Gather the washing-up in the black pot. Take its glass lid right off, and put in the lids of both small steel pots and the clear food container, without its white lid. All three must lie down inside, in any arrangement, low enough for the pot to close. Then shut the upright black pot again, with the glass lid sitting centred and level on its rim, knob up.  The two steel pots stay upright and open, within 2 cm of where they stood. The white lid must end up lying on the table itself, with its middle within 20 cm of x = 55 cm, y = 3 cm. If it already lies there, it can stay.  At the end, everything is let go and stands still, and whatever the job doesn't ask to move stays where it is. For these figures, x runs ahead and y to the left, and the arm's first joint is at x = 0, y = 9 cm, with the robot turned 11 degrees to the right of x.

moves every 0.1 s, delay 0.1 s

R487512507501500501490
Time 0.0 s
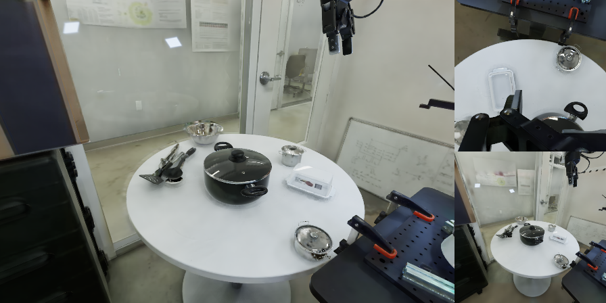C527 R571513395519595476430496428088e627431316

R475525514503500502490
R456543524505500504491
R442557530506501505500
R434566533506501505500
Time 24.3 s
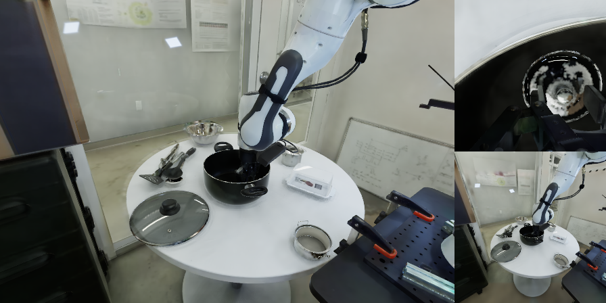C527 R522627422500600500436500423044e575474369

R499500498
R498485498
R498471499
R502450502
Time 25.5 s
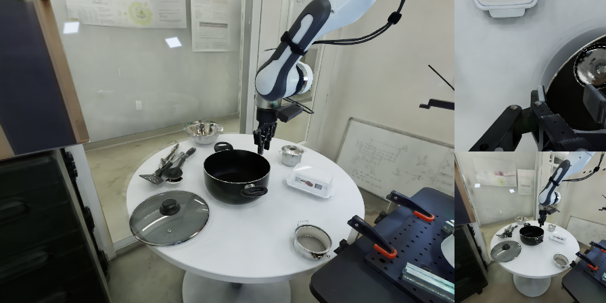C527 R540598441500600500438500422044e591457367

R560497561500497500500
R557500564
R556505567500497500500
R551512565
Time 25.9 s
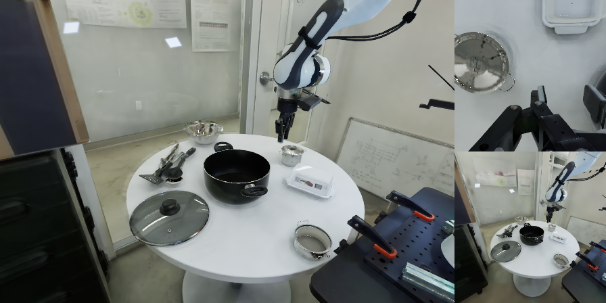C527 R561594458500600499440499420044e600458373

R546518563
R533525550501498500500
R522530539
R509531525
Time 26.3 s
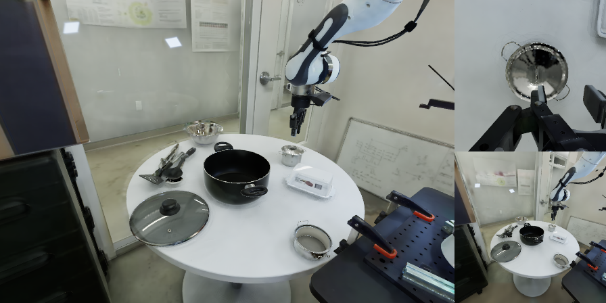C527 R577595474499600499441499419044e606463380

R500530516
R496522512
R495515510
R495510509
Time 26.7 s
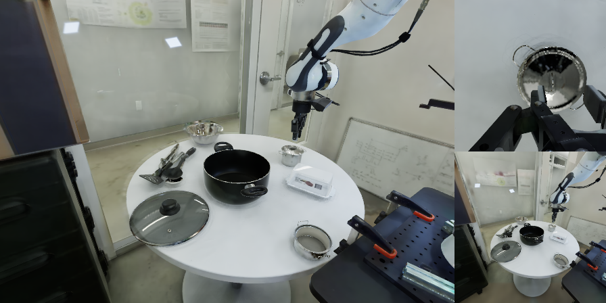C527 R579601477500600498442498418044e606468384

R496508508
R496508507
R497509507
R497509506
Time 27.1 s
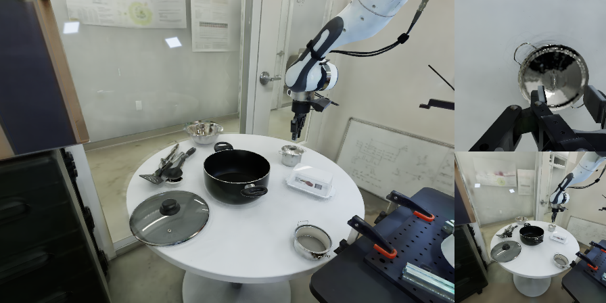C527 R579602477499600499442498418044e606469385

R498507506
R500504505
R501501504
R502499502
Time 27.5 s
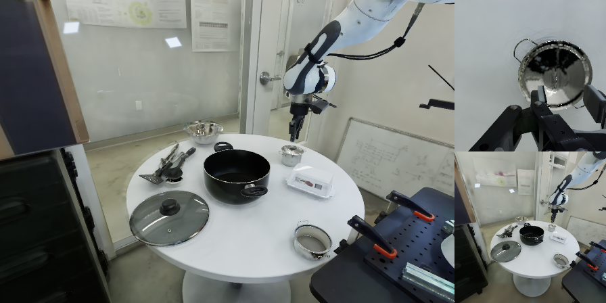C527 R578604478499600499442499418044e605471386

R501499501
hold
hold
hold
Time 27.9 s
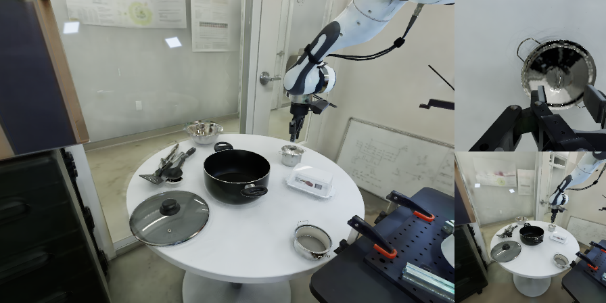C527 R578604479500600500442500418044e605471386

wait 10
R501507498500499500480
R501513497500498500480
R501517497500498500483
R501519497500498500492
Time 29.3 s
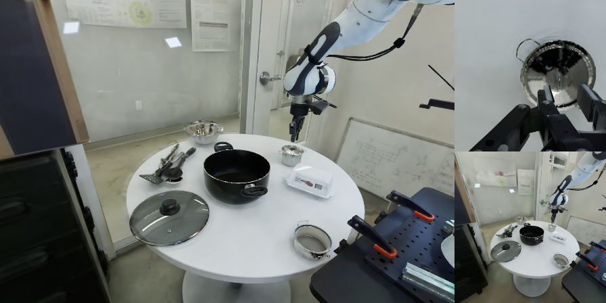C527 R578605479500600500442500418028e605472386

R501519498
R500516499
R500514500
R500510501
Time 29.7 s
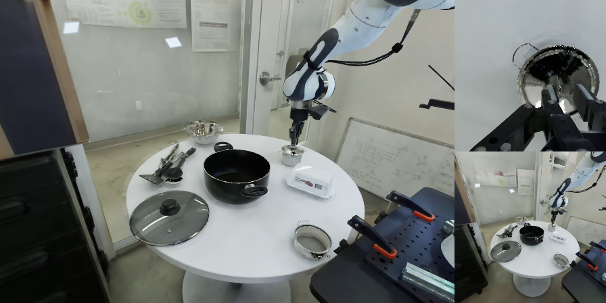C527 R579609478500600500442500418024e605474387

R500510502
R499511502
R499510503
R499509503
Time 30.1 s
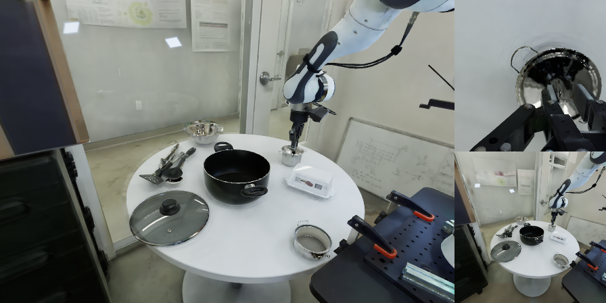C527 R579611477500600500442500418024e605475387

R499506503
R499505504
R499504504
R499504504
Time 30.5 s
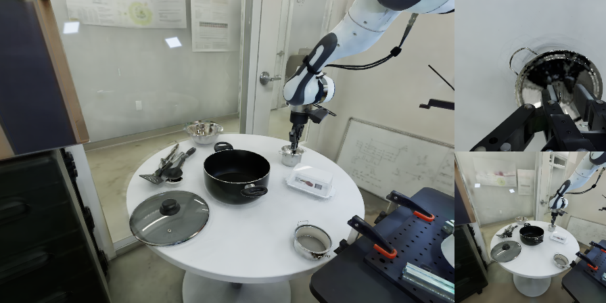C527 R579613477500600500442500418024e604475388

R499503504
R499503503
R499502503
hold
hold
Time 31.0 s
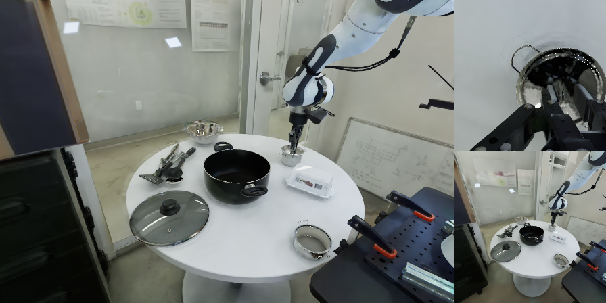C527 R579614478500600500443500418024e604476388

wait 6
R501499499
R501499499
R501499499
hold
hold
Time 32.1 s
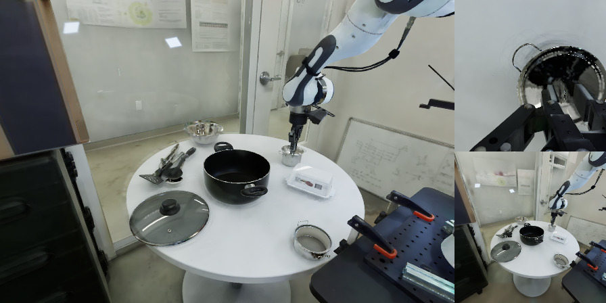C527 R578614478499600500444500417024e604477389

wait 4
R501499498499500499476
R501499498499500499476
R500499498499500500479
R500499498499500500489
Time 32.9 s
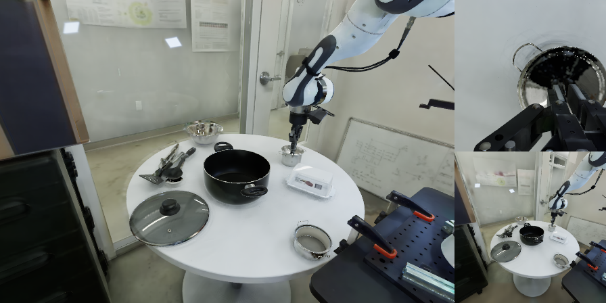C527 R578614478500600500444500417007e605477389

hold
hold
hold
hold
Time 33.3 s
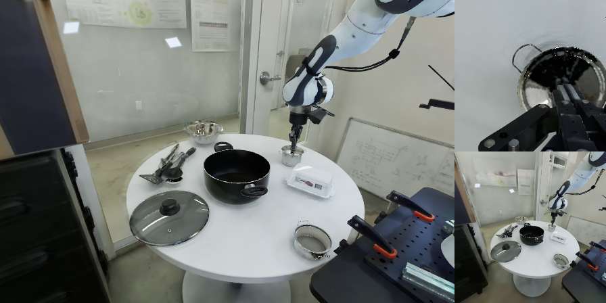C527 R579614478500600500444500417002e605477388

hold
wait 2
R500491501
R500484501
R498471499
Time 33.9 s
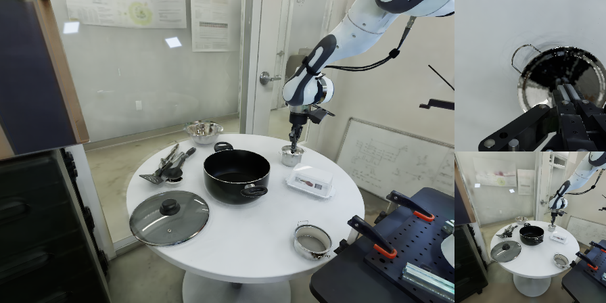C527 R579613478500600499444499417002e605476388

R495461497
R488461491
R483466484
R486479483
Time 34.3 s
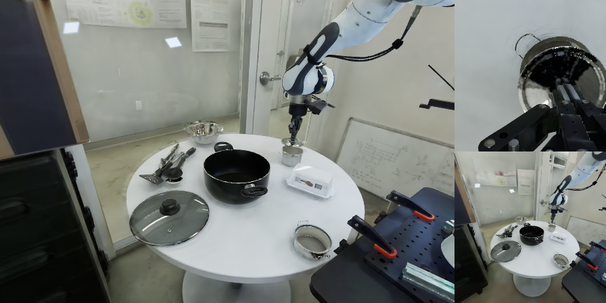C527 R576603479499600499445499417002e605472386

R492491485
R498499489
R502502493
R503502497
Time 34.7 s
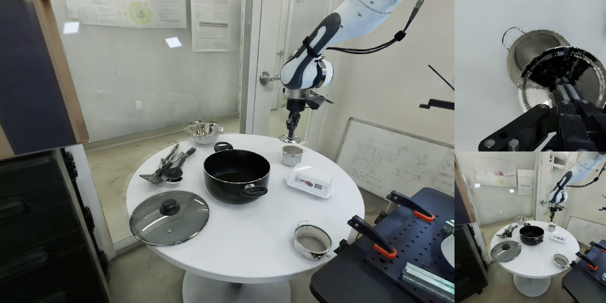C527 R573599475499600498445498417002e604468383

hold
R501498503
R499498504
R499499503
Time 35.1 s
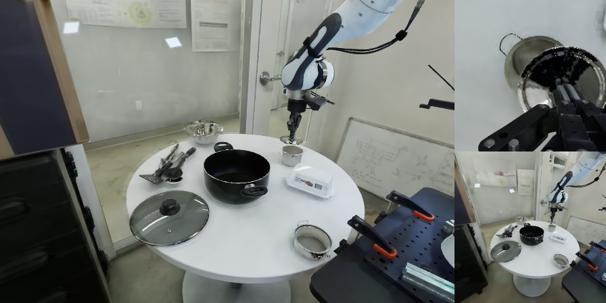C527 R574599474500600498444498417002e604467383

hold
hold
hold
hold
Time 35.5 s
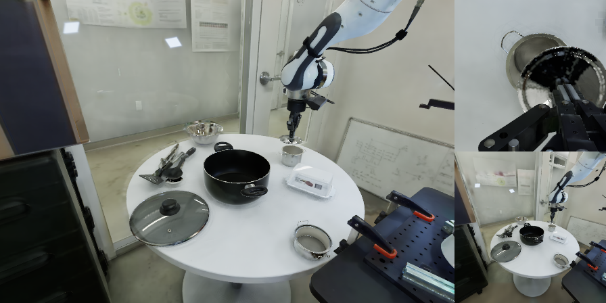C527 R573599475500600499444499417002e604467382

R489496494
R478492487
R456490473
R439490461
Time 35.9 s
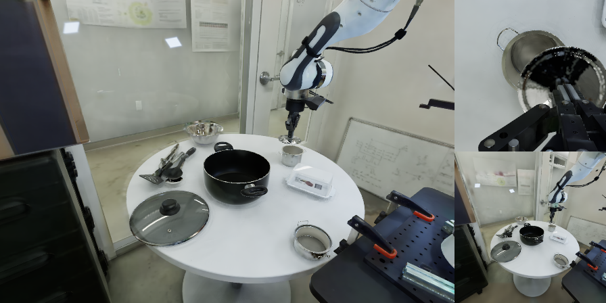C527 R570599473500600499444499417002e602466381

R426491451
R420493446
R421496445
R423498447
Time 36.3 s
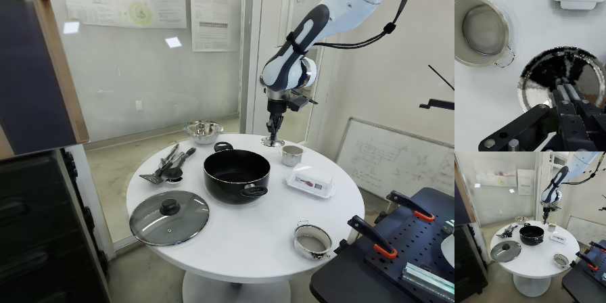C527 R547596460500600499444500417002e594463375

R425503450
R425507451
R429517456
R432528461
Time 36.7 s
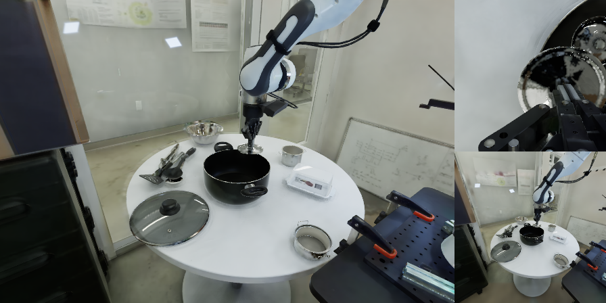C527 R523596442500600500444500417002e585463369

R446546474
R458560486
R473564498
R483564506
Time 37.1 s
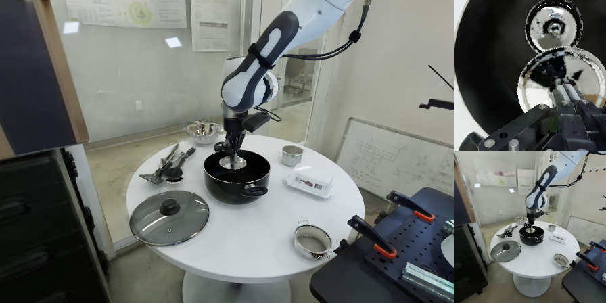C527 R508606430500600500444500417002e577469367

R489553511
R491543512
R491532511
R491525510
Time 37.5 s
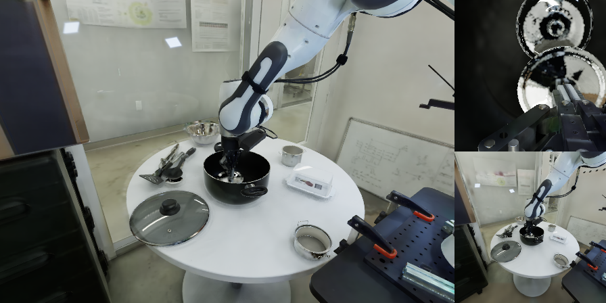C527 R507621430500600499444500417002e572479370

R492519509
R493517508
R494513508
R494511507
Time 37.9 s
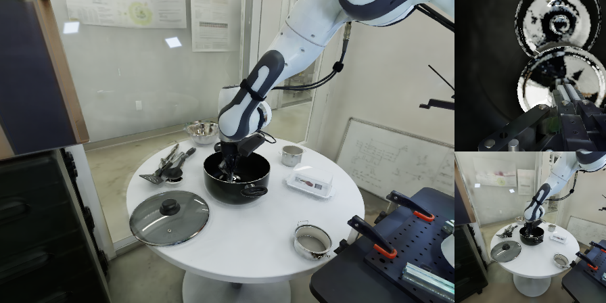C527 R506625430500600500444500417002e571482371

R494509507
R495508507
R495508506
R496508505
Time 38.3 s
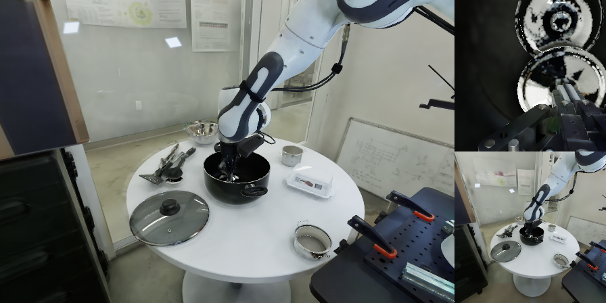C527 R506625431500600500444500417002e571483371

R498506504
R499504502
hold
R500498498
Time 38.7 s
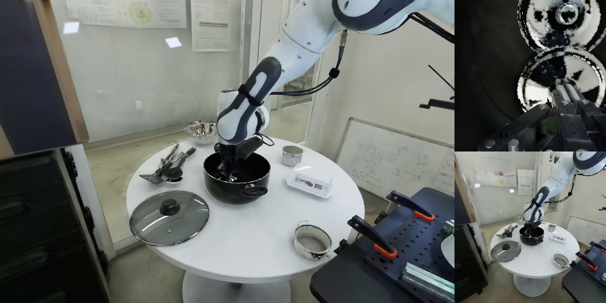C527 R505628433500600500444500417002e570486372

R500498497
R500498496
R501498497
R502498498
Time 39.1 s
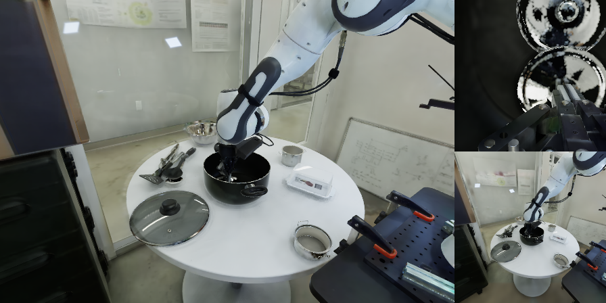C527 R504628433499600500444500417002e570486372

R502498499
R501498499
R501498499
R501498499
R501498499
R501498499
R501498499
R501498499
R501498499
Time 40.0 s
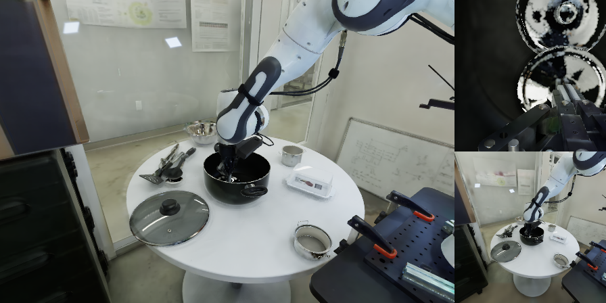C527 R505627432500600499444499417002e570486373

hold
hold
hold
hold
R501500499500500500540
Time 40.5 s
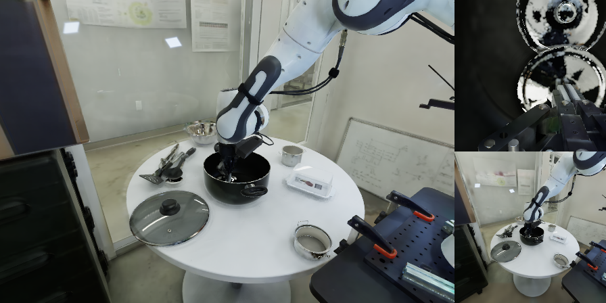C527 R505627432500600499444499417002e571486372

R501500499500500500540
R501500499500500500540
R501500499500500500540
R500500500501500500540
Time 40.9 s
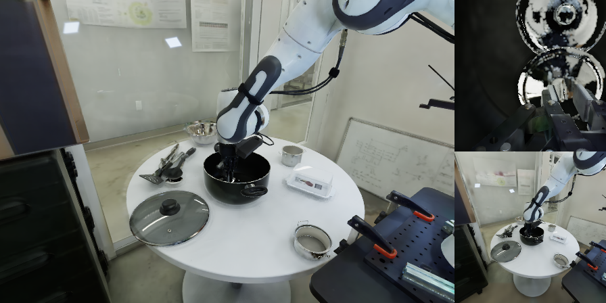C527 R505627432500600499444499417028e571486372

R500500500501500500540
R499500500501500500540
R499500501501500500537
R499501501501501500529
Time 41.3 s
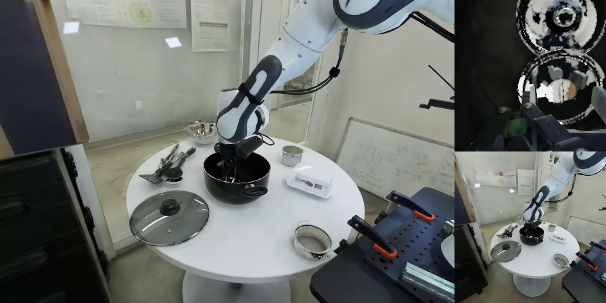C527 R505627432500600499444499417064e571485372

R499501501501501500520
R499501501501500500510
hold
R500501502
